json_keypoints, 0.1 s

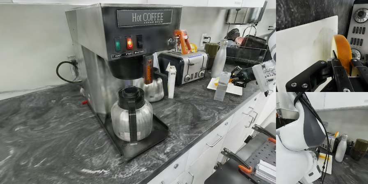R 440 -208 62, 79 29 -53, 50 19 85, 14. Camera 57 638 418, 76 -44 -48, -52 -85 -3
{"arm": {"points": [345.1, -242.7, 126.2, 432.0, -211.2, 47.9, 448.8, -204.9, 76.4]}}

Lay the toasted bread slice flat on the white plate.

{"arm": {"points": [346.4, -243.6, 124.8, 436.0, -210.7, 51.4, 446.3, -207.1, 68.4]}}
